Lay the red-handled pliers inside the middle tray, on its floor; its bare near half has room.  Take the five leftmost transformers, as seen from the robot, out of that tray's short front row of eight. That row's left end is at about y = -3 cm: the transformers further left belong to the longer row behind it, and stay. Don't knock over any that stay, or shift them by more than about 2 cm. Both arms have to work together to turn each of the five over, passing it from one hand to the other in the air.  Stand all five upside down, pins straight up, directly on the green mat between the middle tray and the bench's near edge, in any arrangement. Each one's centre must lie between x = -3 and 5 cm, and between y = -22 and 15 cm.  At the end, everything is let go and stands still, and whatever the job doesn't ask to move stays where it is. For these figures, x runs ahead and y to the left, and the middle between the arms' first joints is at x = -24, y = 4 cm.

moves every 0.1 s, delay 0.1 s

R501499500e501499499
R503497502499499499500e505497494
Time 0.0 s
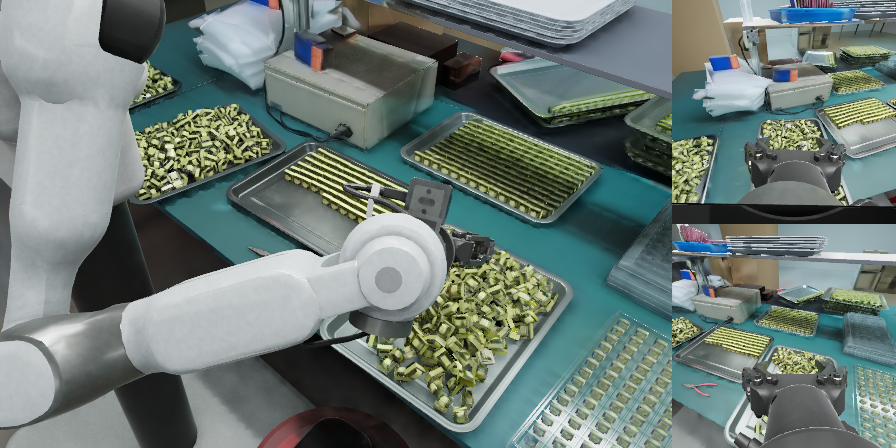C540 R540629399533556576592498462090e427614333 L395634529571558539550497413089e296589427

R507494504497497497500e511493488
R509491508496495496500e517489482
R511487512495494494500e523485477
R513486515493492494500e529480473
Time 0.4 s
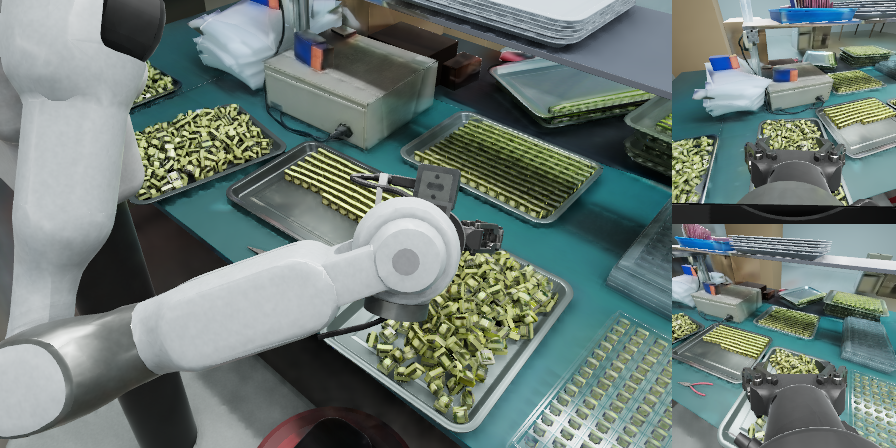C540 R544626401533557576594492466090e432611327 L395634529571558539550497413089e296589427

R512485520492490493500e536474470
R511484525492489493500e540469469
R507487530491487493500e545464470
R504489536490486493500e550459473
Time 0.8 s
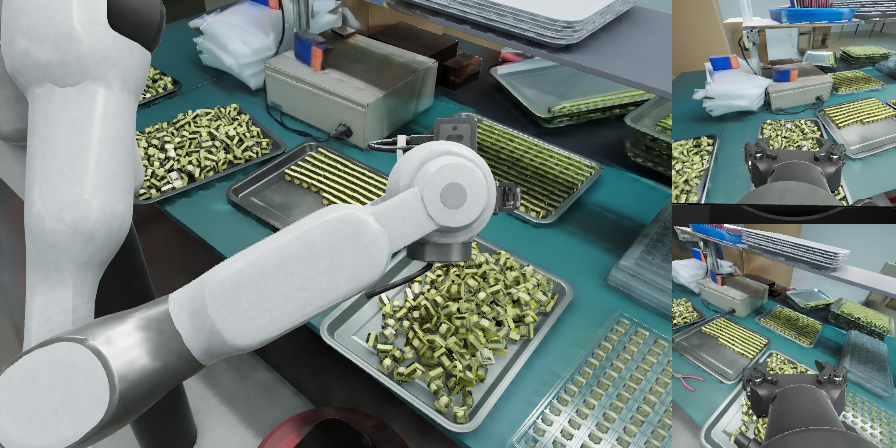C540 R549620410529561574596480479090e446601317 L395634529571558539550497413089e296589427

R499492541490485493500e554453477
R493497545490484494500e557449483
R486504547489483495500e561445490
R479510548488482496500e563443499
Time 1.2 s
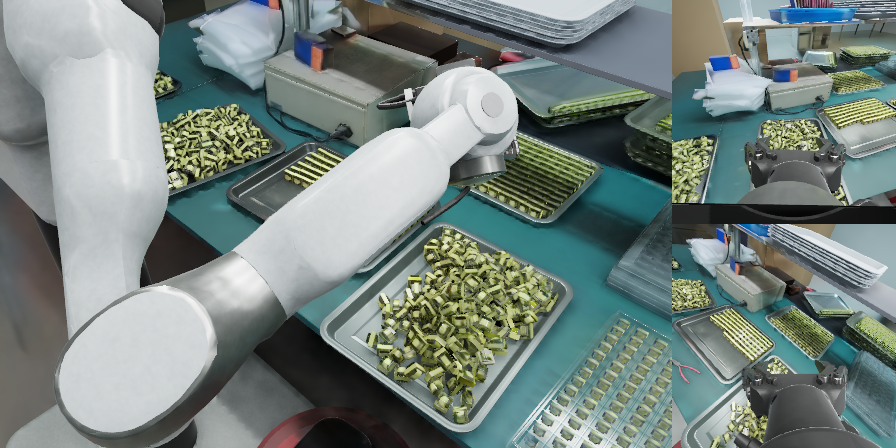C540 R548617427521567571595470500090e467583309 L395634529571558539550497413089e296589427

R472517548488482497500e564441508
R466523546488482498500e564441518
R458531542488481499500e562442528
R453536537487481500500e560445538
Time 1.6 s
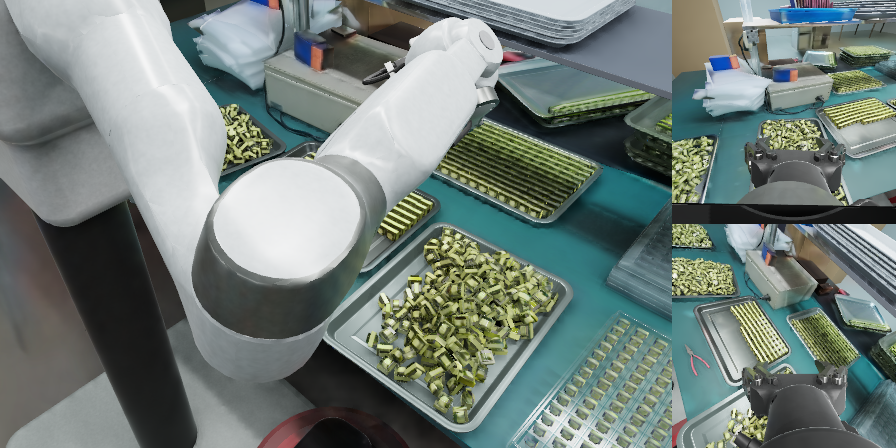C540 R538623446508576564591468526090e491561313 L395634529571558539550497413089e296589427

R448542530487482500500e557449547
R446544524487483500500e552454555
R441547516487484501500e547459562
R442547508487484501500e541465568
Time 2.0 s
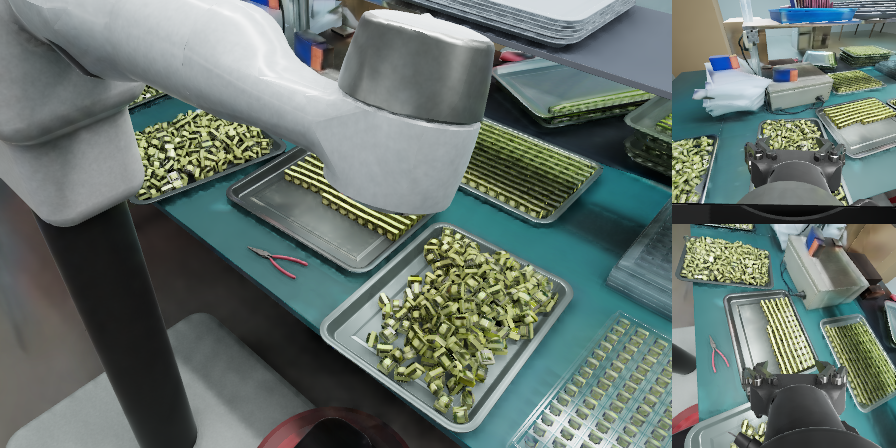C540 R518639458495585552583475550090e512542331 L395634529571558539550497413089e296589427

R443546502487484501500e534472571
R445546495487486501500e528478573
R448544489488487500500e521484573
R450541485488487500500e515489571
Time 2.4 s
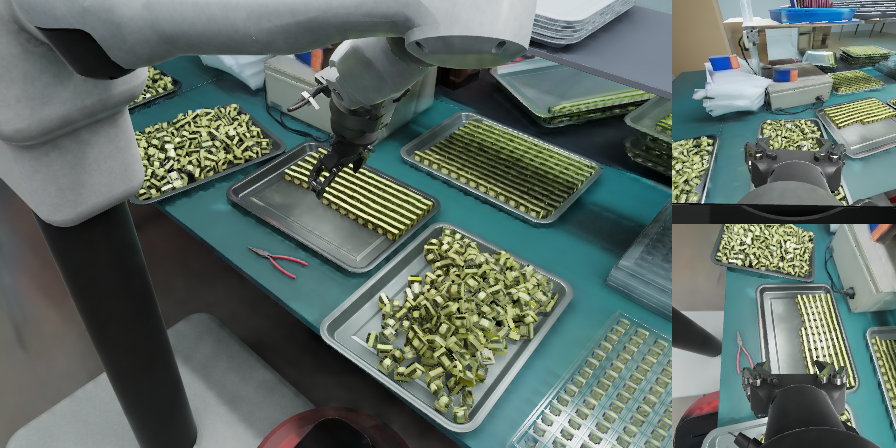C540 R498657459486592536573485567090e524531357 L395634529571558539550497413089e296589427

R454537482489488500500e510494567
R460533481491489499500e505497562
R465529479492490499500e501499556
R470524480492491500500e498501549
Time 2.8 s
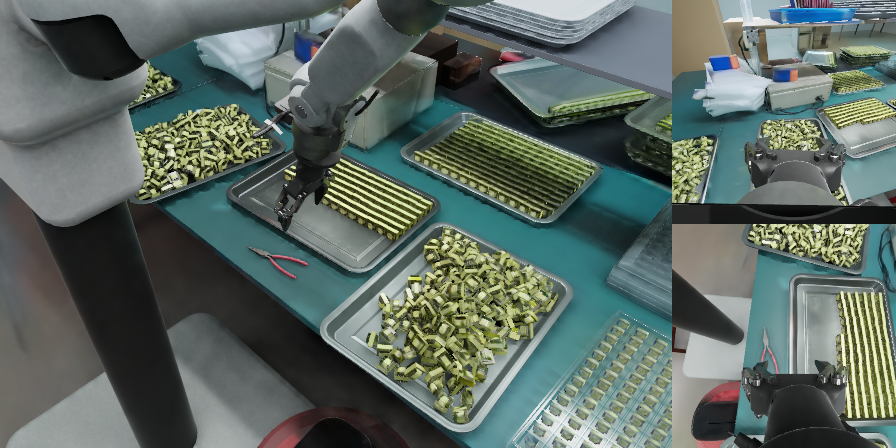C540 R481671452483596521562493578090e528529382 L395634529571558539550497413089e296589427

R475520483494492499500e497502542
R482515487496494499500e496503533
R485511488496496500500e497502524
R492507493497497500500e498502515
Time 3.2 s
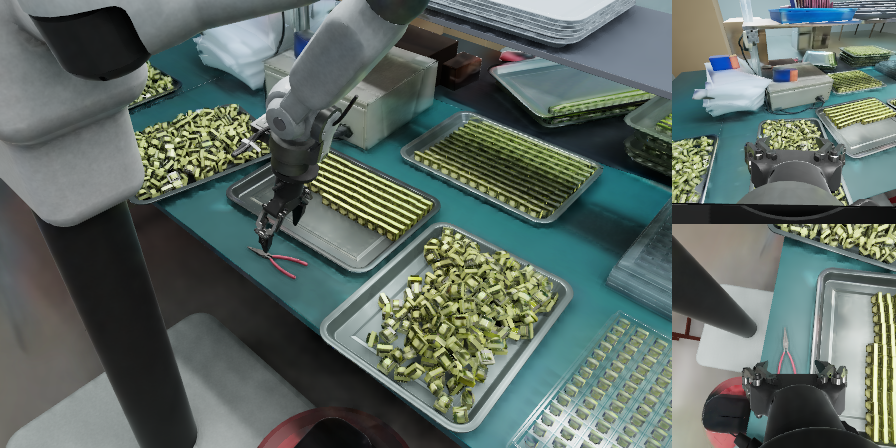C540 R473678447483598513555499584090e527529397 L395634529571558539550497413089e296589427

R497503496e499501507
R500501499
hold
hold
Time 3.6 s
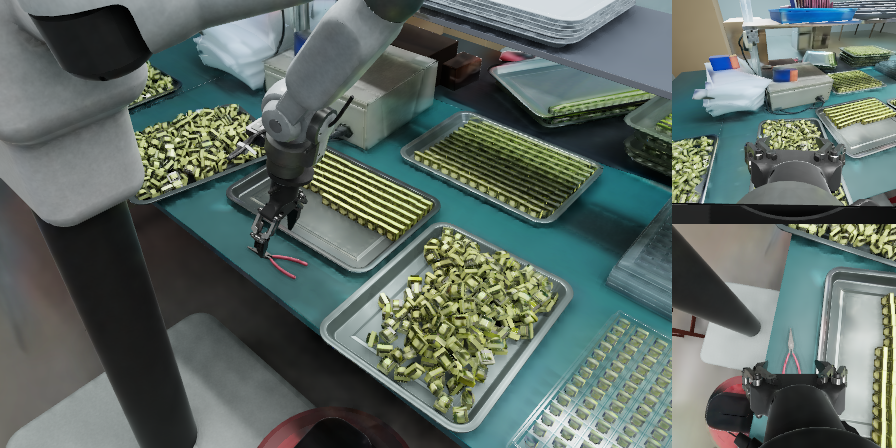C540 R471679445482598511553500585090e527530400 L395634529571558539550497413089e296589427

hold
R499501500500500500460
R498501501500500500460
R496502503500501500460
R494503506501501500473e496499516
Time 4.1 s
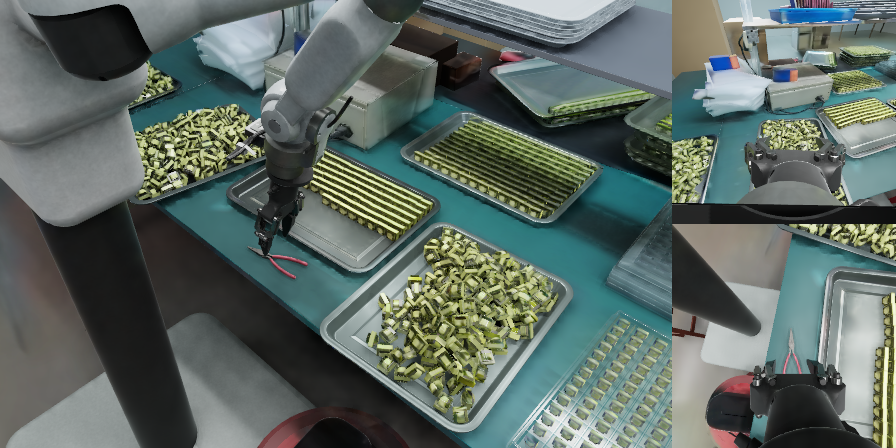C540 R471679445483598510553501585055e527530401 L395634529571558539550497413089e296589427

R493508506501500500485e495502522
R494512504500499499494
R494514502
R494515502
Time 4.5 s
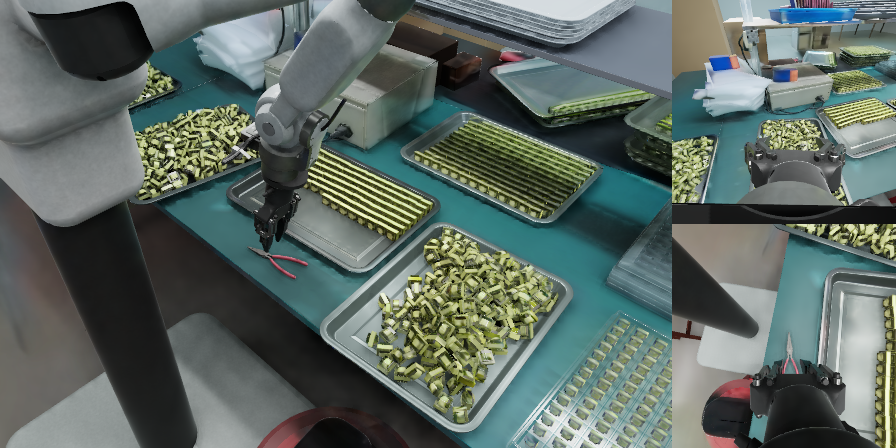C540 R469682448483598512554499584036e525532407 L395634529571558539550497413089e296589427

R497515501e496509515
R498513501e496506515
R500510498
R500507499
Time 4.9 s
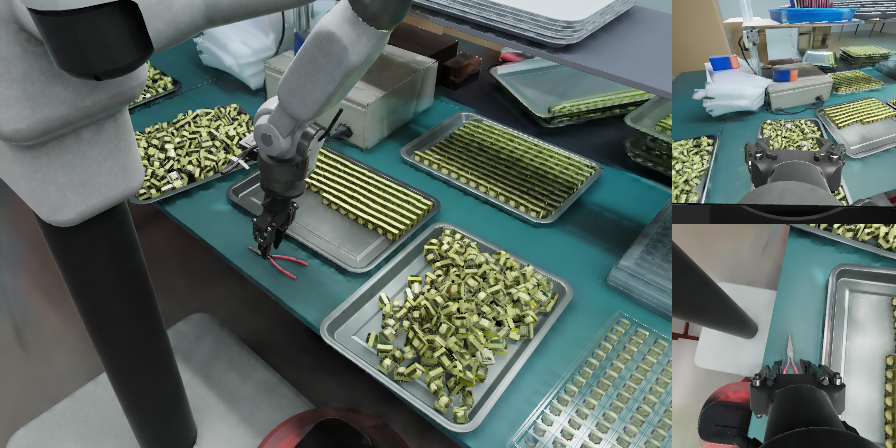C540 R468687448483598512554499584036e524535411 L395634529571558539550497413089e296589427

R499505499500500500465
R499504500500500500465
R499502500500500501476
R500501500500500501489e498498504
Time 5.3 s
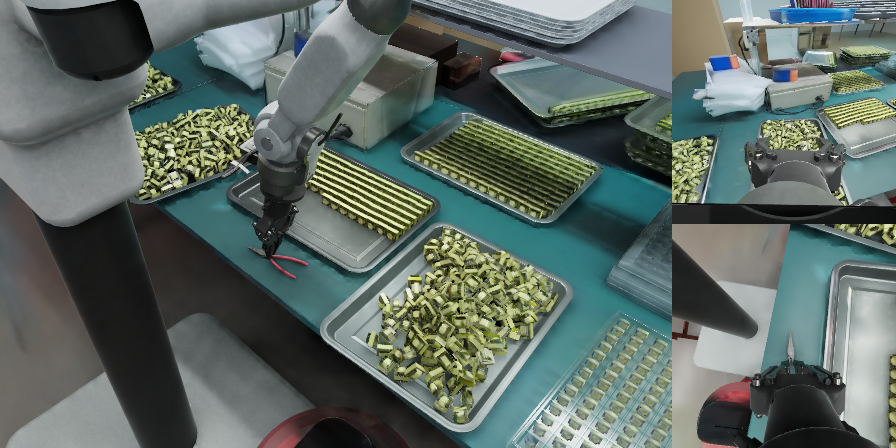C540 R468689448483598511554500584012e524537413 L395634529571558539550497413089e296589427

R500501500500500500489e498498504
R500501500500500500489
R500497500
R500494500
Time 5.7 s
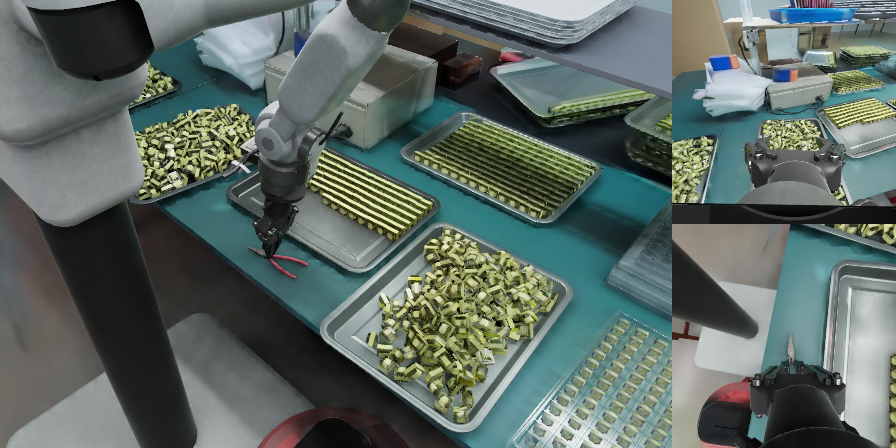C540 R468689448483598511554500584012e524536413 L395634529571558539550497413089e296589427

R500486500
R500480500 Le489488507
R501477507 L501500499499500500500e487485510
R502477513e495477503 L501503497498500500500
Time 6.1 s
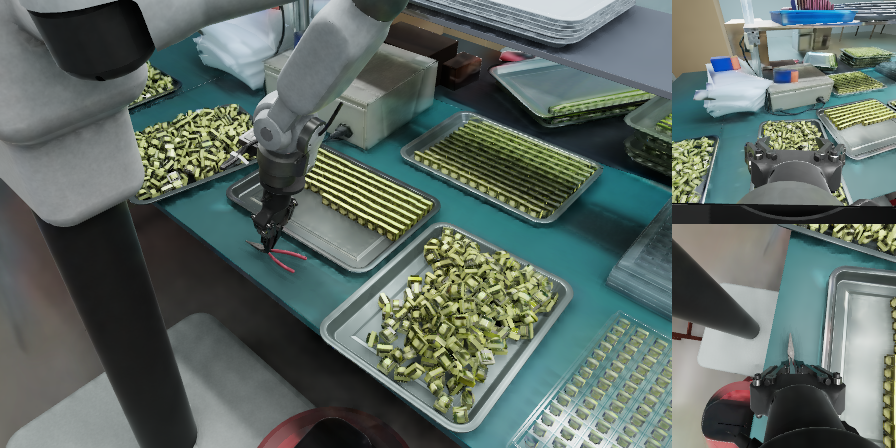C540 R467684448482598511554501584012e524531412 L396633530571558540550497414089e295587428

R504482527501502499490e492482511 L505502496495500499500
R505487536501503499490 L507501495493500498500e489491518
R506493548501504500490 L510501494491500498500e486489524
R506497555501504500490 L509506491489500498500
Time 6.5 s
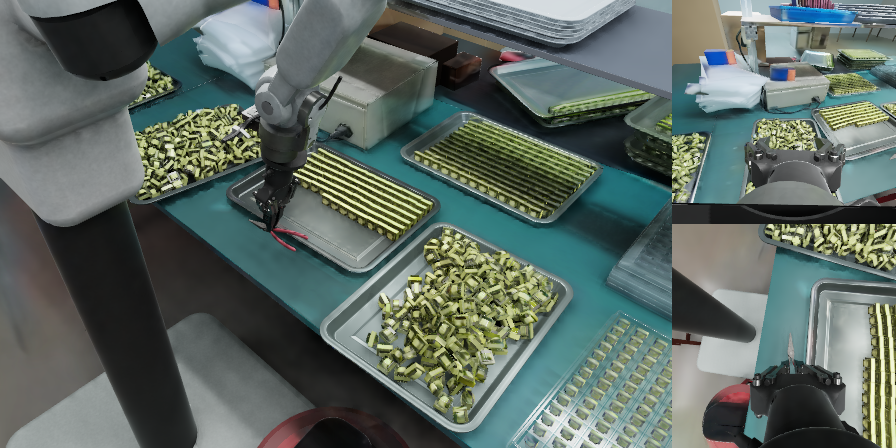C540 R469678458483598511558501582012e521526416 L398634527573559535550489414089e292586433

R506499557501504499490e486502530 L513506490487500497460
R504500555501504499490e485503530 L515506489485499497460e484485536
R504503549501503499490 L516505488484499497460e476470550
R503507543501503500490 L515510484481500497478
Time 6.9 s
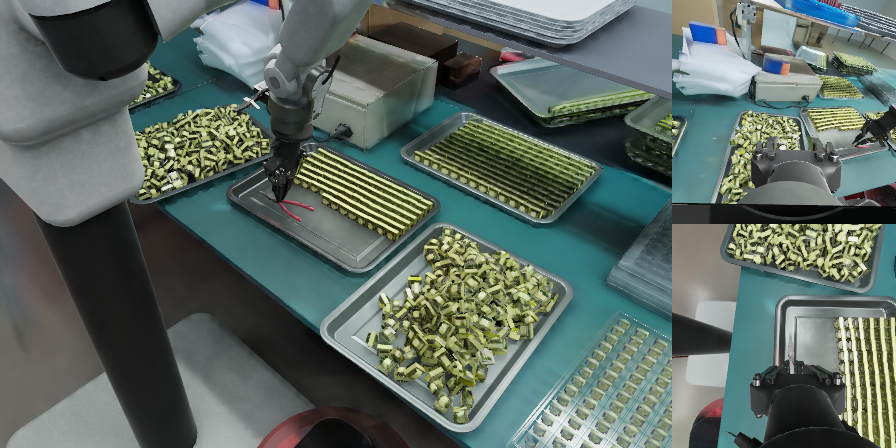C540 R471677479484598512563500578012e517527425 L404635523576561523549470418054e289583444

R502514530 L516511484479500497490
R501518520500502500490 L518511485479500497500e492480552
R499520509 L519512483478500497500
R498520503 L519513481476499497500
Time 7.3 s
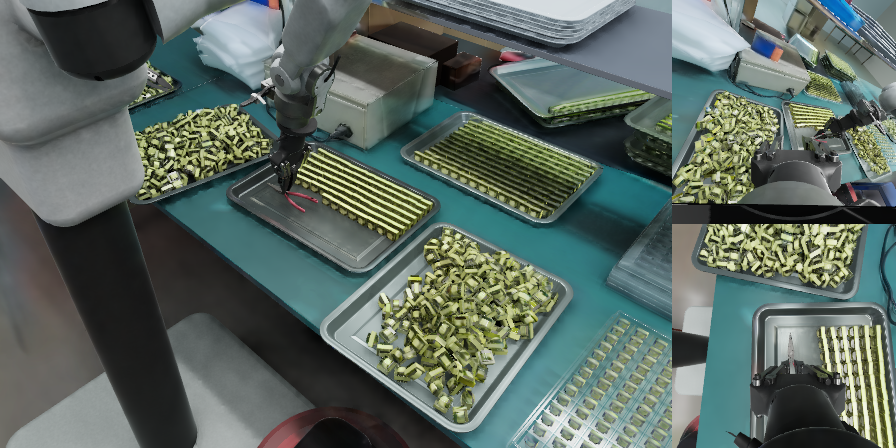C540 R473682490485598513565500576012e514532432 L412636516580560507546447429038e284576461

R498516500 L520512483476499497500e505490547
R499512499e503514498 L520513482475499497500e507488550
R499506500500500500514e504510496 L519515482475499497500
R499502500501500501513 L519516482475500497500
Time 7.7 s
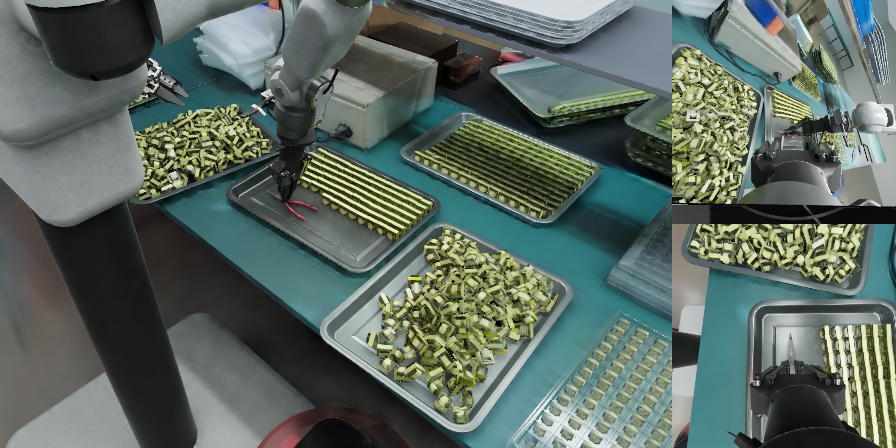C540 R472688490485598513565500576012e513538433 L423638506585550485540419456038e287574480

R499495500501500500511 L519514483476500497500e517495546
R500489499 L519514484476499498500e518497542
R502479501 L516516484477500499500
R505473502 L516516484478500499500
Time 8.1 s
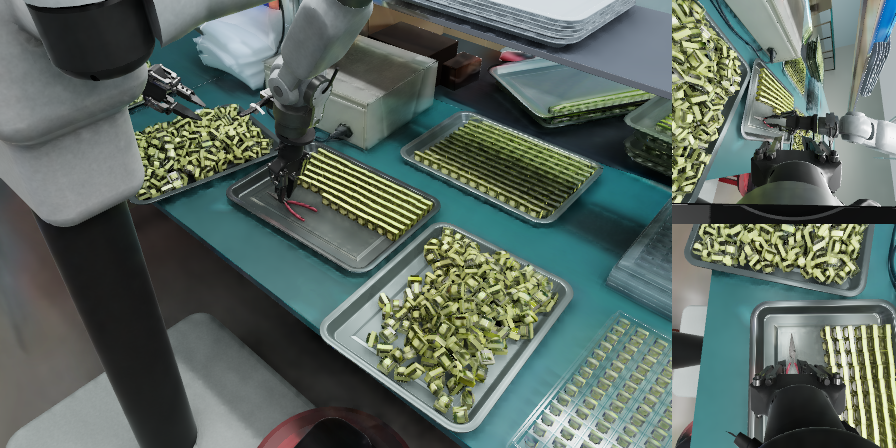C540 R472686490485598513565500576023e514537432 L432640499588535469532406487038e294577495

R516475501499500499500 L517514487479498498500e520513520
R527481500 L515513487480499498500e521505527
R540490500499500497494 L511515488482500500500
R546497498498501496494 L510515490484500501500
